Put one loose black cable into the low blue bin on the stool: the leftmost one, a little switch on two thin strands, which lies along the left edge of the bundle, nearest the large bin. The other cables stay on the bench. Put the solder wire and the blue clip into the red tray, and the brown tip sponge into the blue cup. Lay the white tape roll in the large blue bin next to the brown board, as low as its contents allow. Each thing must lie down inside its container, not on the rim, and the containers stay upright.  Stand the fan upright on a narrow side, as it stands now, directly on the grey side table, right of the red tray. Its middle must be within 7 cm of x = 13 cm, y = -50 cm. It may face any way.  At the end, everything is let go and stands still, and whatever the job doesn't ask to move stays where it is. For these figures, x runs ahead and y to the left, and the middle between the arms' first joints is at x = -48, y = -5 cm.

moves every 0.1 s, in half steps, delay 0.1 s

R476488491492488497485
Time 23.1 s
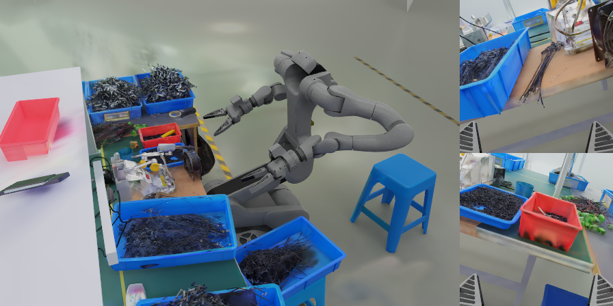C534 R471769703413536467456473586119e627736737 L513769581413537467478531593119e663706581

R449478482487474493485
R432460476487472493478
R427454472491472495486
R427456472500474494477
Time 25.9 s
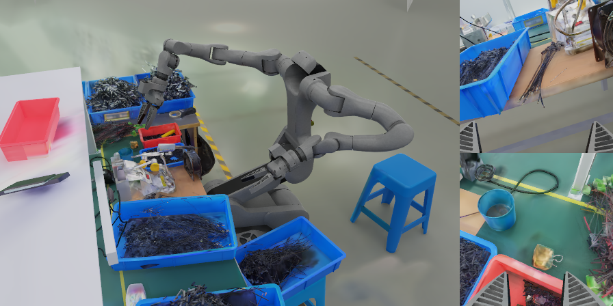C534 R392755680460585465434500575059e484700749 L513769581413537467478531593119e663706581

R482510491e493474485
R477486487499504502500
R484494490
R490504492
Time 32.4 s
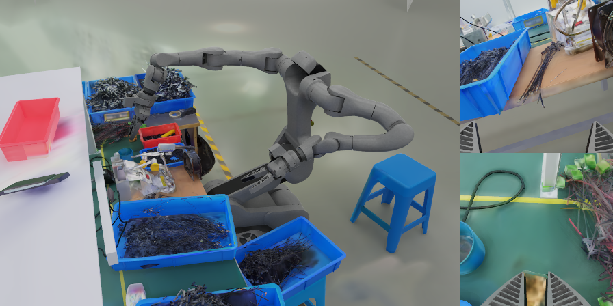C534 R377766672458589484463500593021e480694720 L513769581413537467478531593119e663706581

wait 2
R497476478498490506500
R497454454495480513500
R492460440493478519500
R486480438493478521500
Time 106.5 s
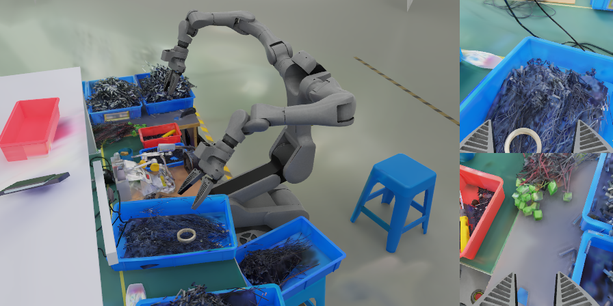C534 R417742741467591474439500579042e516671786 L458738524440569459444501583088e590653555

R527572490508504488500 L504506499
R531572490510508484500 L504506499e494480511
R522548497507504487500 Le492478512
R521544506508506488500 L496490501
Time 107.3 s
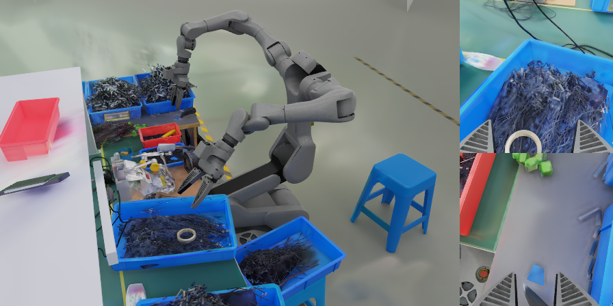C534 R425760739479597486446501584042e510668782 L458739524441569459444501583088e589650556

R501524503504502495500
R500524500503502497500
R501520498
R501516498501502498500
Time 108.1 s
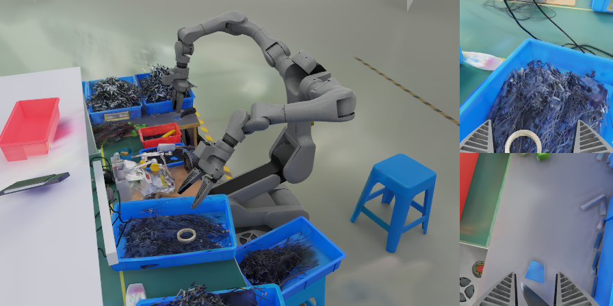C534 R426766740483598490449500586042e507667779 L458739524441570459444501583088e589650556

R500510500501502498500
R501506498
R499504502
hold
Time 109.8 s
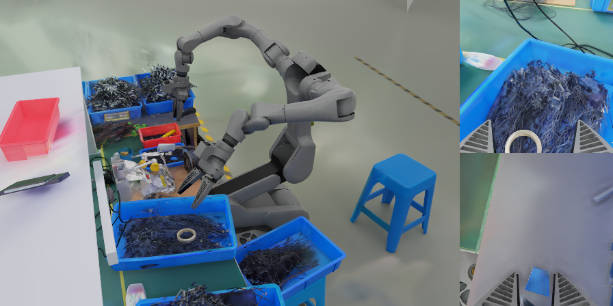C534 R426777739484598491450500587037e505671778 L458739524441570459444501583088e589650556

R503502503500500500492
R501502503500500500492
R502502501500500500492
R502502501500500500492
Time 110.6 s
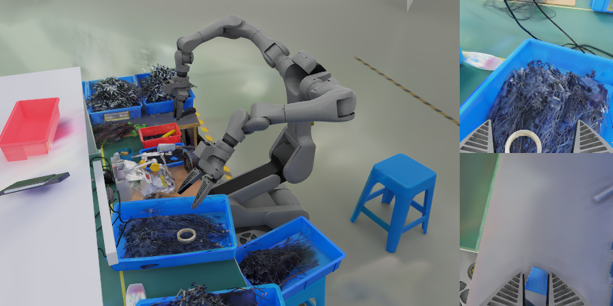C534 R426777739483598491450500587025e505671778 L458739524441570459444501583088e589650556

R502428501
R494440498
R492470493
R498492495
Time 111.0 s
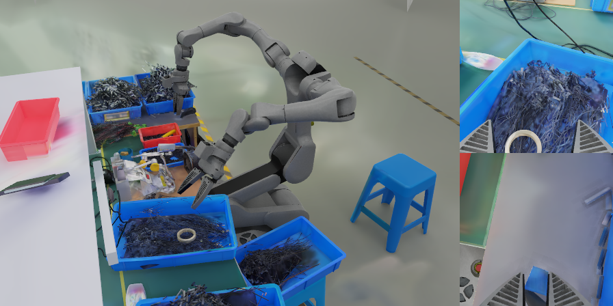C534 R426770740484598491450500587025e506668778 L458739524441570459444501583088e589650556

R498494495
R497494497
R497494497
R497496497
R499496497
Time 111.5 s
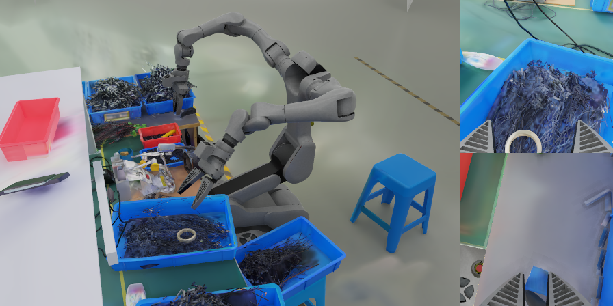C534 R426769739484598491450500587025e506668778 L458739524441570459444501583088e589650556

hold
hold
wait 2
R493476478499502502500
R486450455499504504500
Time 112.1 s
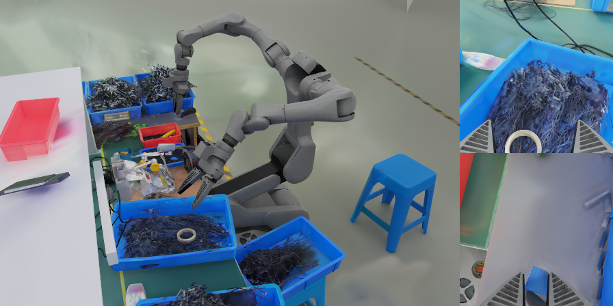C534 R426768738484598490451500587025e506668777 L458739524441570459444501583088e589650556

R477454445500506506500
R475470444500508506500
R474484442500506506500
R474490442500506506500
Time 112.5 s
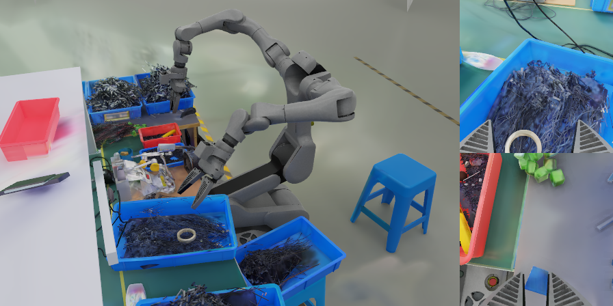C534 R422760725479597489455500589025e503662772 L458739524441570459444501583088e589650556

R475494440500508506500
R473494439500508506500
R473496439500506506500
R472500441500506506500
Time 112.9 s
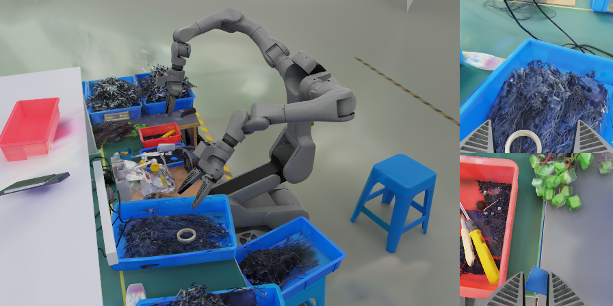C534 R418758712475596489460500592025e499658766 L458739524441570459444501583088e589650556

R470502441500508506500
R470502441500508506500
R468504440500508506500
R468504442500508506500
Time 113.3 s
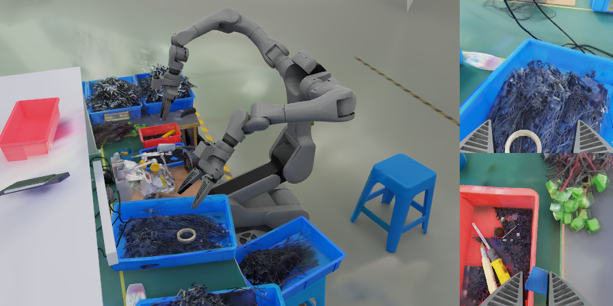C534 R413757701471595489465500594025e496657759 L458739524441570459444501583088e589650556

R465506443500506506500
R463506444500506506500e474518461
R459512449500508506500e471530458
R456522457501508504500
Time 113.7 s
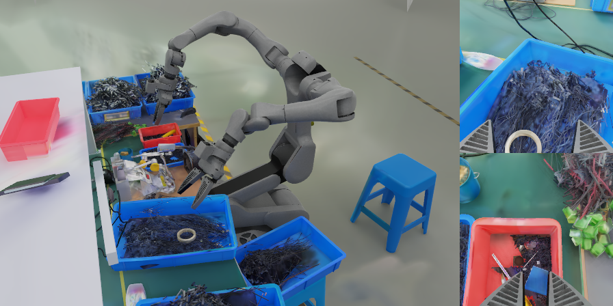C534 R404756688465593490470499595025e491659750 L458739524441570459444501583088e589650556

R456540469501506503500
R461546480501504503500
R476540489
R486536497e487536495
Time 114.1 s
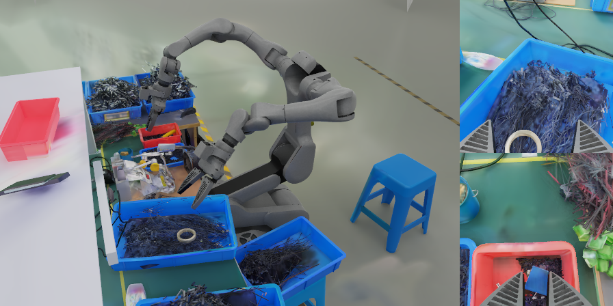C534 R398762683464593491473499596025e486664744 L458739524441570459444501583088e589650556

R489536500e489538502
R494542511
R495534509
R495522502
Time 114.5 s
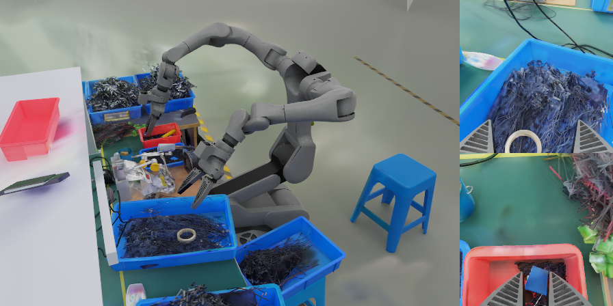C534 R396767683464593491473499596025e485669743 L458739524441570459444501583088e589650556

R495518502
R495516502
R497516501
R497514501e496520505
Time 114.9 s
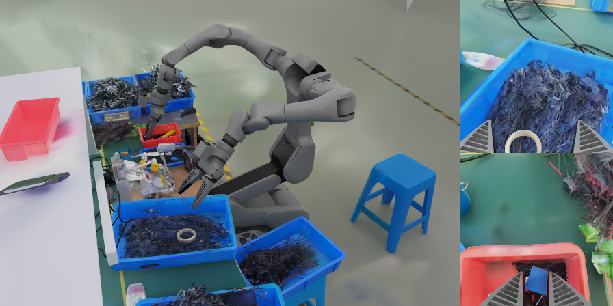C534 R395770683463593491474499596025e484671743 L458739524441570459444501583088e589650556

R499516502e495520507
R503524510
R502518507
R499508504502500501514
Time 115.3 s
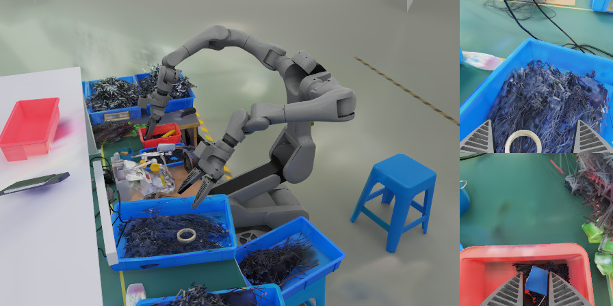C534 R395772682463593491473499596025e484673744 L458739524441570459444501583088e589650556

R499506504502500501511
R499506504502500501507
R499506504
R499506502
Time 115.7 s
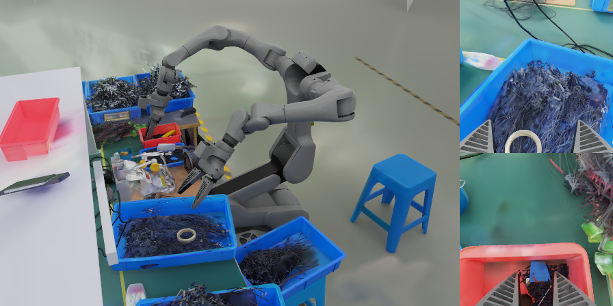C534 R395772682463593491473499596035e484673744 L458739524441570459444501583088e589650556

R499504502
hold
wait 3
R507472498498496499500 L500502517501510498500
R513442494496490501500 L499504532501520496500
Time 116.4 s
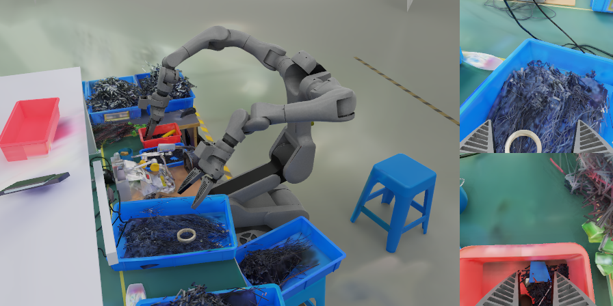C534 R396772683464593491473498596035e484672744 L458739525440570461446501584088e590650556

R513422492496488501500 L502506537501526496500
R510424512494484504500 L504504536501526496507
R506428532494478506500e524486557 L504504537503526497507
R508434543494478506500e525496562 L504504537503524497500e517514493
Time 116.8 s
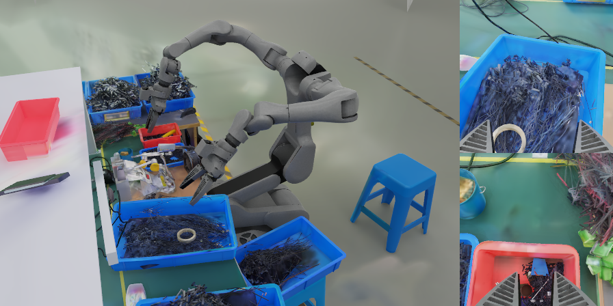C534 R398759685462591484461500592035e487668750 L458740533435572474463500593093e593651556

R510442548494484504500 L505506534503524497500
R509444552496486505500 L505508534504524495500
R507438551496486505500 L507508534504522495500
R506454532497492503500 L505504523501514496500
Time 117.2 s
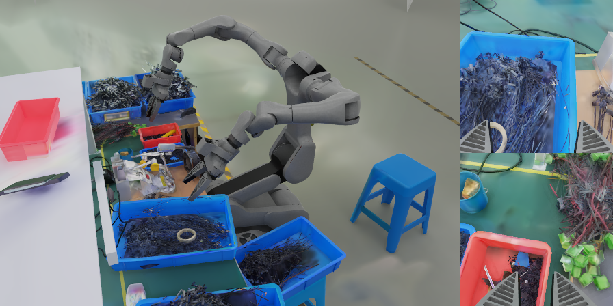C534 R399750695462590479452499587035e492667760 L458741540434573485477498597094e595652555

R506456532497492503500 L505502523501516498507
R509450541498490506500 L505504527499522497507
R509440552497490508500 L508504532501524498500
R506456532496492505500 L505504521501516498500
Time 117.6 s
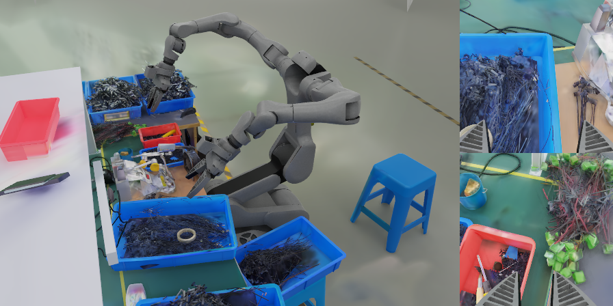C534 R400742703460589477446498584035e496666766 L458741546433574495490498599100e595652555

R506456532497492503500 L505504521501516498500
R508450543498492506500 L507506528500520500500
R510440550497492508500 L509506533500522500500
R508456531499494504500e526482522 L508506524501516498500
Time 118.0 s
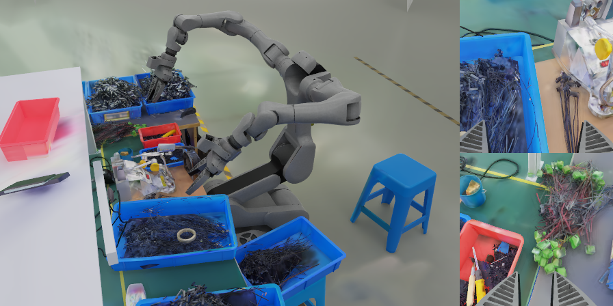C534 R401733713458587473440496580035e501665772 L459741552433574505505498600100e596652555

R508458532499494504500e526478518 L506506524500516500507
R502440541499492508500 L508508526500520500507
R504432548497492509500 L507508534500524500500
R506456532496494505500 L501502522499516502500
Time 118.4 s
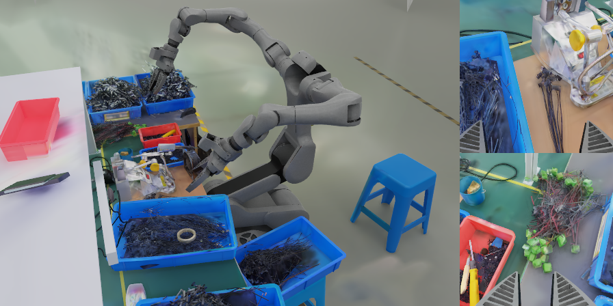C534 R402725722456585472436493577035e506663776 L460742558434574515519497598106e596653555

R508458532499494504500 L503506522499516502500
R508452543500494506500e529484519 L504508529500520500500
R508440550497494508500e537482522 L506508536502524501500
R503444529497494508500 L503508520500516500500
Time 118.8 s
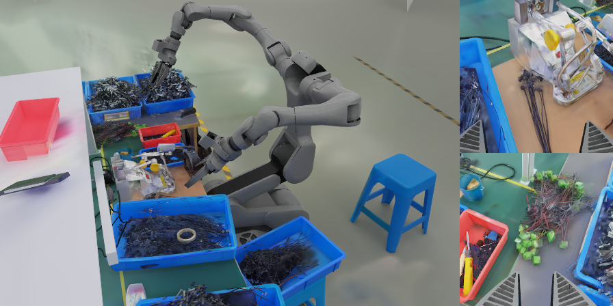C534 R404718731456585470433491574035e511662780 L460742564436573524532498595106e596653555

R500444530497494508500 L503508520499516502507
R504448544500494506500 L505508527499520502507
R505438551499494508500 L505510534501524503500
R504452531497496508500 L503510522500516500500
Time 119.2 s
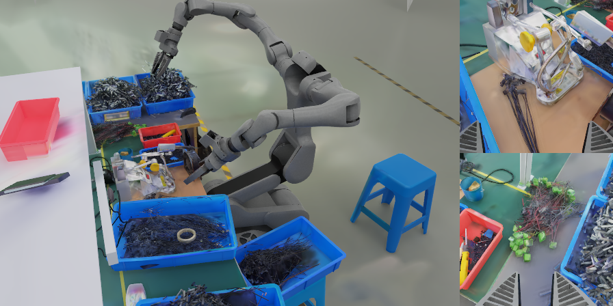C534 R405709739454583469430488571035e516660783 L461742570438572533545498589112e594653554

R503452533497496508500 L505510523500516500509
R505448544500494506500 L504508529499520502508e486508497
R505438551499492508500 L505510534501524503505
R503452533497496508500 L505512523502516501500
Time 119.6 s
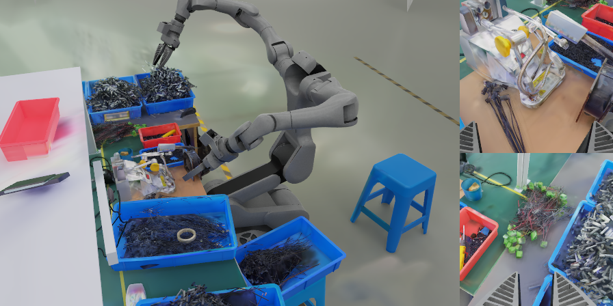C534 R406701748452582467428485568035e519660785 L462743576442571541557498582119e591653554

R500474513 L506514532500520500500
R499490502 L506512549499532502500
L507518558501538503500
Re494510500 L507524558501538503500
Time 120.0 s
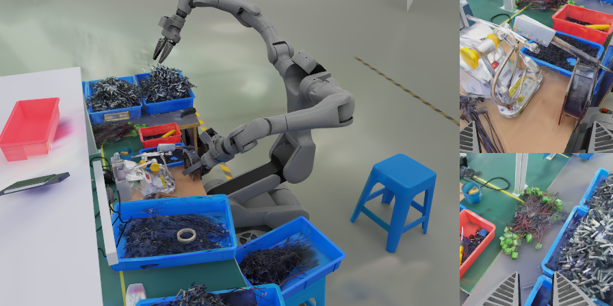C534 R406698749451580466428484568035e520659786 L463743584450569552572499570119e585654555

Re494510500 L508528556501536503500
R503504497 L507528547502530501500
L506528538503524499500
L505520521501514498500
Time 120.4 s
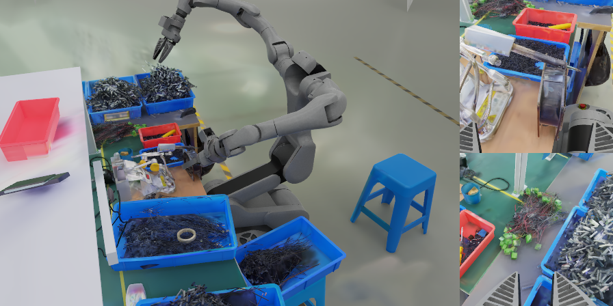C534 R405698749451580466428484568035e520660786 L463746594461567563585500553119e576655556

L502520518500508500500e486516497
L500518519502508501500e489516496
L505522517503506499500
L504522512501506498500
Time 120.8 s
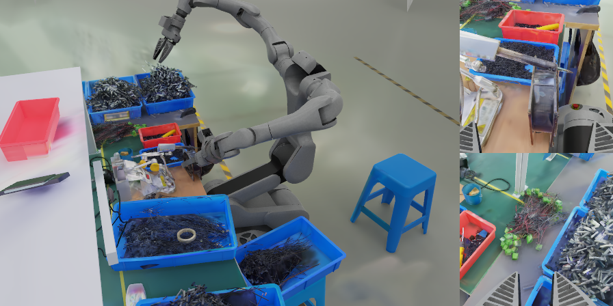C534 R406698749451580466428485568035e520660786 L463748597464566565587500549119e572657556

L500512513
L500512511500504500500
L501510509500504500500
L499510508500504500500
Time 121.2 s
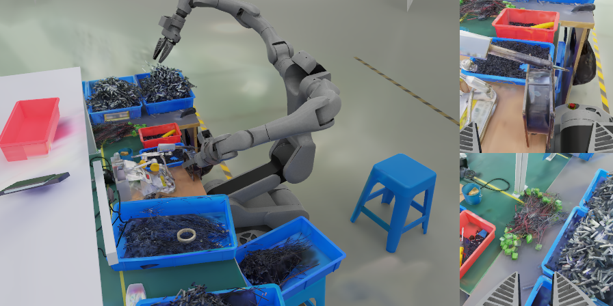C534 R406698749451580466428485568035e520660786 L463750600466566567589499546119e569658556

L500510511500504500500
L502510507
L501506504
L499504502
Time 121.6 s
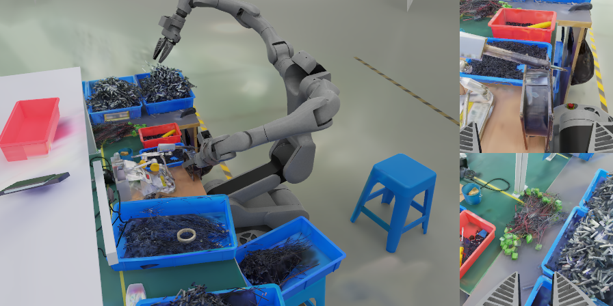C534 R406698749451580466428485568035e520660786 L463751601467566567590499545119e568659556

hold
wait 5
L492516516501502503500
L484530533
L483542543504500501500
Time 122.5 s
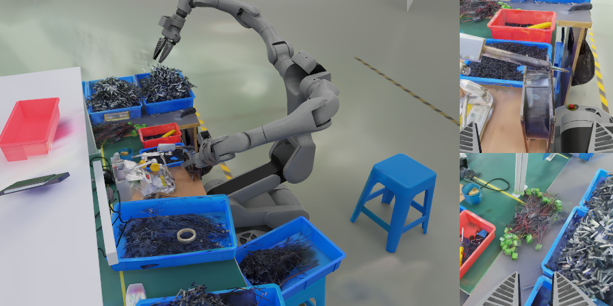C534 R406698749451580466428485568035e520660786 L461754603466566568590501544119e566660557

L483540547
L494526530
L494522528504500499500
L487522529
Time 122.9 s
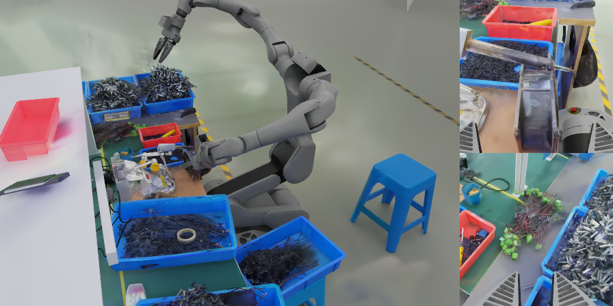C534 R406698749451580466428485568035e520660786 L459760609466564569590500544119e562662557

L489526530
L495514520e492516497
L497510516502500501500e497516497
L499520508
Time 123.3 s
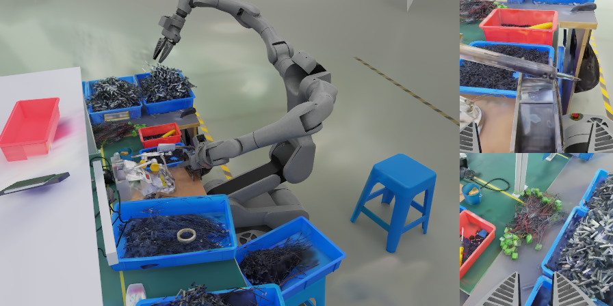C534 R406698749451580466428485568035e520660786 L456762614465563570590501544119e560664558

L499522508
L498514512503500499500
L496508511
L497508509
